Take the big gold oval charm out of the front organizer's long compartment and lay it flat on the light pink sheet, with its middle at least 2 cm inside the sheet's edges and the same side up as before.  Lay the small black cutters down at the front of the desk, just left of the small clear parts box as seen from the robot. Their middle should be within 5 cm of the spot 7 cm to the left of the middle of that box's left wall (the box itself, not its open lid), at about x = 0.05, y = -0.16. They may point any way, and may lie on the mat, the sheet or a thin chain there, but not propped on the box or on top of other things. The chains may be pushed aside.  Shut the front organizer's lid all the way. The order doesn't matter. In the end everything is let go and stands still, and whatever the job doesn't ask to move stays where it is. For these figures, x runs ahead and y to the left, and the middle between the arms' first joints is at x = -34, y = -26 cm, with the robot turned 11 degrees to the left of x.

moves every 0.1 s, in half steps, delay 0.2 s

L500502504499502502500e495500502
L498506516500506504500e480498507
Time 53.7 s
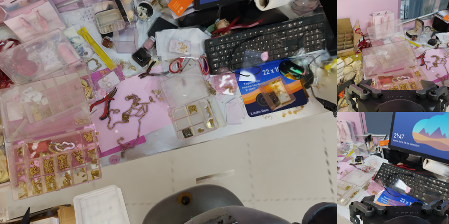C575 R602709328445558559572499569103e647680194 L394709249503557582600501495104e446679117

L497512535500514511500e457494515
L495520550498522516500e436492526
L500526565496528520500e419488537
L504534577498534523500e407482549
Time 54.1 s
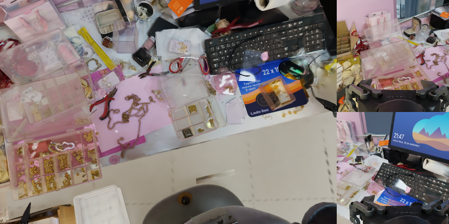C575 R602709328445558559572499569103e647680194 L393711254506558581599507488104e440678119

L510540588495542528500e398476563
L516548590494546532500e393470576
L528554593493552534500e394462589
L534564589492556536500e399454604
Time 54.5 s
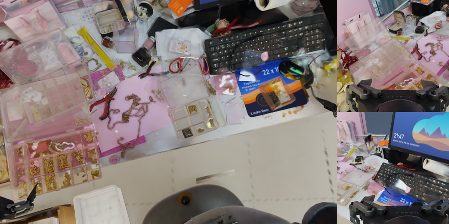C575 R602709328445558559572499569103e647680194 L395718270516562577588525461104e421674130

L539566582491562539500e405446615
L538572567488566541500e416440626
L536574555486568542500e430436634
L528578539483568543500e446432638
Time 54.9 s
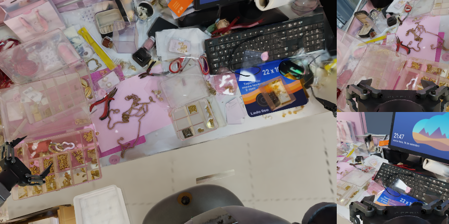C575 R602709328445558559572499569103e647680194 L403731288528573563553543427104e401664153

L520574525482568540500e462430640
L500564511479568541500e479426636
L485554505479564541500e494430631
L474544496476560538500e506432621
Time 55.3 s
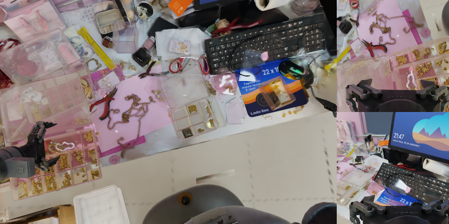C575 R602709328445558559572499569103e647680194 L409746295530588537495541409104e390649181

L463532490475554535500e515438609
L454518491479548532500e523446595
L452510490480540529500e525454579
L455502493484532524500e524464563
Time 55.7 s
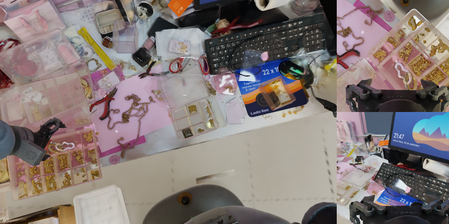C575 R602709328445558559572499569103e647680194 L404754294515598512447518417104e391636205

L467498498487522516500e518474546
L477498498492512510500e511486526
L488500497498504506500e505494510
L495502496
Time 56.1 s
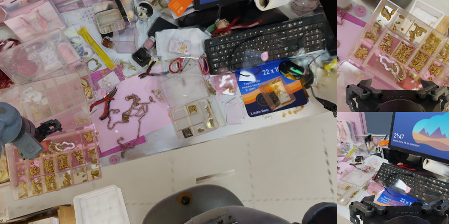C575 R602709328445558559572499569103e647680194 L397755293502600500430502428104e395629217

hold
hold
hold
L499506497500500500460
L497512497500500500460
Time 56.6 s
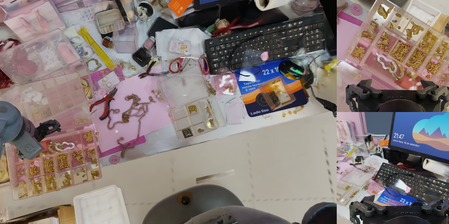C575 R602709328445558559572499569103e647680194 L396755293500600499429499430104e396629218

L497518492498498499460
L495520491498498499467
L496520494500498500479
L496520494499498502489
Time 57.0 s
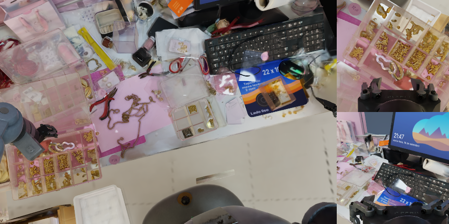C575 R602709328445558559572499569103e647680194 L396757292500600498429499430060e396630218

L498526495
L500532496
L499532497
L498530499
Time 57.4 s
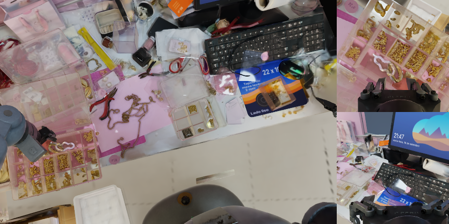C575 R602709328445558559572499569103e647680194 L395762291500600498430499429045e396631220

L499516502
L499504502
L500498504
hold
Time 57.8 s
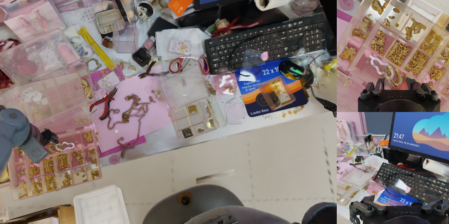C575 R602709328445558559572499569103e647680194 L395766291500600498430498429045e395634222

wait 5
L500504500
L500510500
L500512500
L498510499
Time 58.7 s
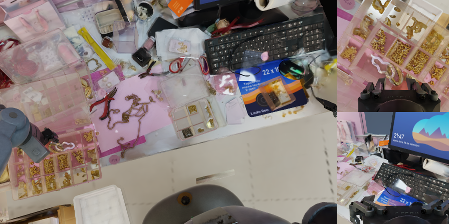C575 R602709328445558559572499569103e647680194 L395766291500600498430498429045e395634222

L498510499
L500512500
L501512498
L500510500
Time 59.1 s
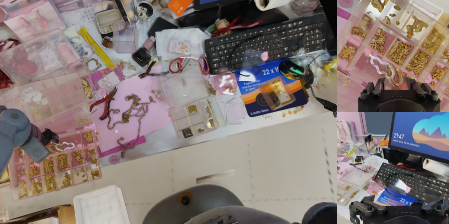C575 R602709328445558559572499569103e647680194 L395769291500600498430498429045e395635223

L500510500
L501512498
L501512496
L501512496
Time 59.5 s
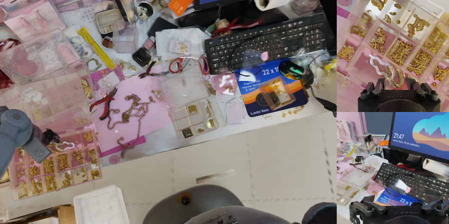C575 R602709328445558559572499569103e647680194 L395770292500600498430499429045e395636224

L500500500
L500500500
hold
hold
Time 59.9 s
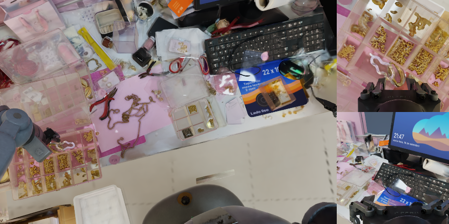C575 R602709328445558559572499569103e647680194 L395771293500600499430499429044e396636224

hold
hold
L501500498502500501478
L501498498502500501478
L500498496500500500484
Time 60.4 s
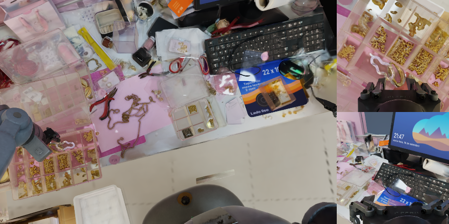C575 R602709328445558559572499569103e647680194 L395771293500600499430499429042e396636224

L499500497500500500487
L499500497500500500487
L499500497500500500487
L499474497
L500448500
L509430506
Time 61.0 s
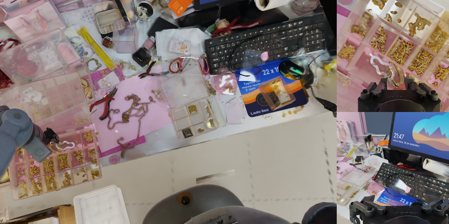C575 R602709328445558559572499569103e647680194 L395770292499600499430499429035e396635223

L517428505
L555452513500482500490
L587476519500464500490
L612492522501462498490
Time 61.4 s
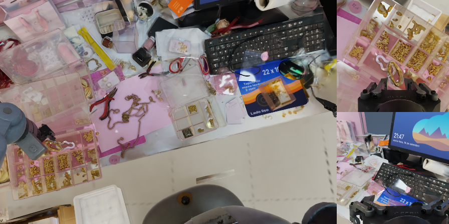C575 R602709328445558559572499569103e647680194 L397757293499600499433499426036e396629220

L615496526501462498490
L620502524500462500490
L618504523500462500490
L619502521498462499490
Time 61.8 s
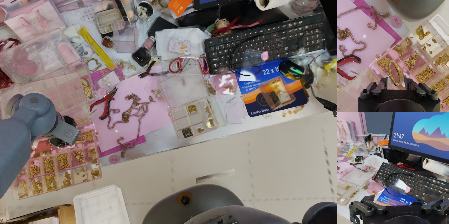C575 R602709328445558559572499569103e647680194 L418755298500600499458499409036e400626227

L616502522500462500490
L613506525501462498490
L608512521501460498490
L573536516500476500490
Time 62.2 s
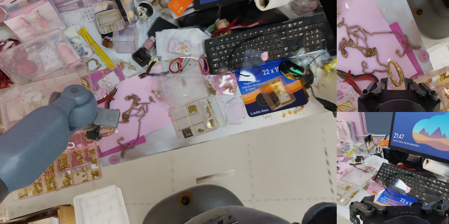C575 R602709328445558559572499569103e647680194 L442756303500600499488499401036e406627239

L543560506500494500490e530524550
L513562501e526516538
L501548498
L497526501
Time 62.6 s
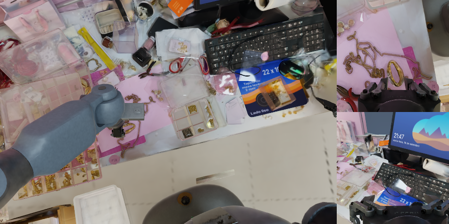C575 R602709328445558559572499569103e647680194 L455764306501600500503500400036e411632249

L501510498
hold
hold
hold
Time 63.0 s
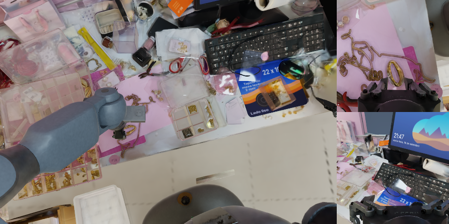C575 R602709328445558559572499569103e647680194 L455769305501600499503499400036e412634252

L501504503
L501508503
L501510503
L501508503e518486514
L499510502e522482515
L497508503
L497510501
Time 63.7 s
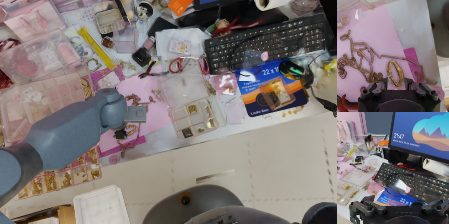C575 R602709328445558559572499569103e647680194 L456771306501600500503500400036e414633254

L500500500
L500500500
hold
hold
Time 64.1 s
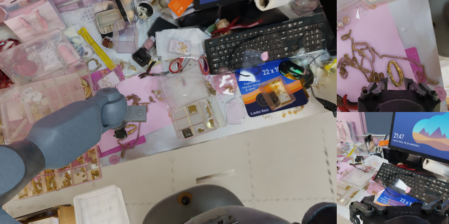C575 R602709328445558559572499569103e647680194 L456771307501600500503500400036e416632255

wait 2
L500500500500500500514
L500500500500500500509
L500500500500500500506
L500500500
L500500500
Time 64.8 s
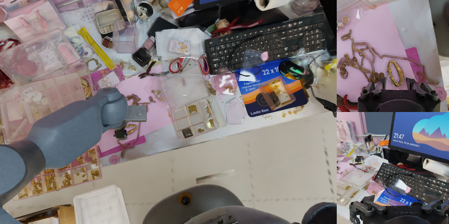C575 R602709328445558559572499569103e647680194 L456771307501600500503500400043e416632255

L500500500
L500476500
L500452500
L497430501
L496422500e511434472
L483420495501500496505e504430458
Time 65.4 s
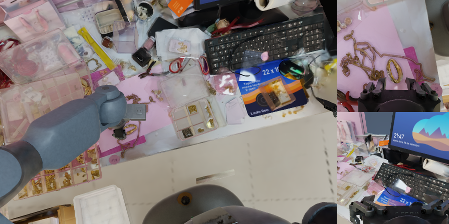C575 R602709328445558559572499569103e647680194 L455765306500600499503499400044e416628252

L466424489501500496505
L443426475501498492513
L432424471501500487511
L422424469501498487516
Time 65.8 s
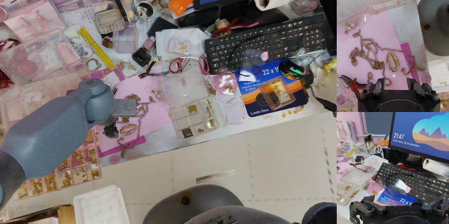C575 R602709328445558559572499569103e647680194 L450749304503600499503499400048e414617243

L421424471503498488512
L420424473503498488516
L420424473503498488512
L420422473503498488516
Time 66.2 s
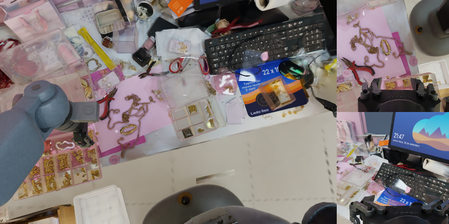C575 R602709328445558559572499569103e647680194 L435734297513599499503498400066e406612223

L419422472503498488512
L418424474502498490516
L415424475502498490511
L424430479504498491514
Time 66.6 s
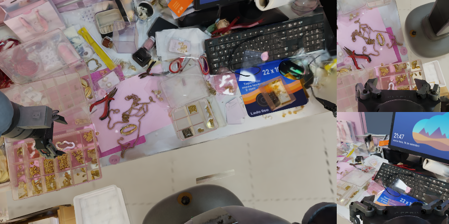C575 R602709328445558559572499569103e647680194 L420719289522598499503498400083e402612207

L430436481504496491510e509484471
L450454485503498493509e515472489
L457466489501498498505
L481484495
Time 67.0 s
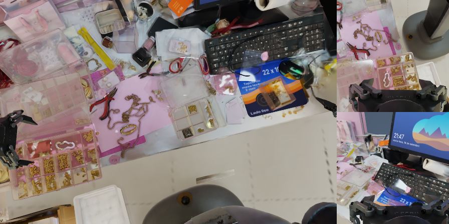C575 R602709328445558559572499569103e647680194 L406706284530596500504498400098e401612199

L493494502
hold
hold
R497500501e503500503
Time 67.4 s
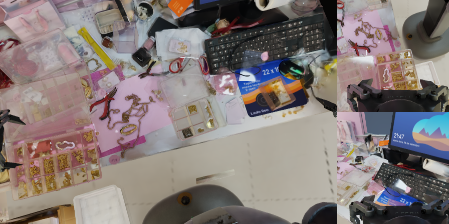C575 R603709328445558559572498569103e647679194 L402703283530595500504498400102e402611198

R489500506499496502500e507496514
R477502515499492504500e517494528
R467504524497490503500e524490544
R456504530497488503500e529486557
R444504534496484505500e532482571
R436508537493482506500e533478584
